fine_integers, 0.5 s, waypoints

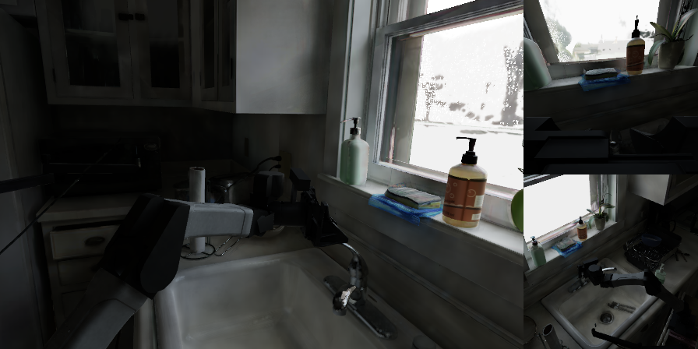R 675 48 204, 84 -55 -5, -55 -83 -7, 74. Camera 80 -370 503, 63 74 -23, 77 -64 3
67521,4765,20402,19491,-6507,18898,7390

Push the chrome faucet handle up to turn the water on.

68697,4018,16711,20093,-5920,17982,7400
